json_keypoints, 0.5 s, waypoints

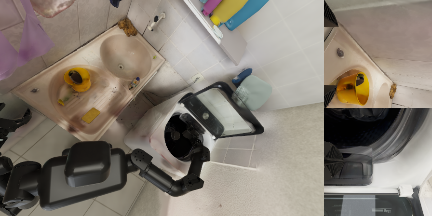R 179 -788 112, 69 -31 -66, 52 -43 74, 0. L 370 319 100, 92 -29 -25, -29 -96 4, 94. Camera 143 4 1044, 18 -49 -85, -11 -87 48
{"right": {"points": [96.1, -751.2, 191.5, 173.3, -783.6, 105.0, 183.8, -792.1, 119.8]}, "left": {"points": [259.0, 354.1, 130.9, 353.0, 264.4, 102.6, 386.3, 373.8, 98.1]}}

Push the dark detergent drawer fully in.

{"right": {"points": [83.3, -795.5, 152.6, 144.3, -838.2, 57.9, 155.6, -847.6, 71.5]}}
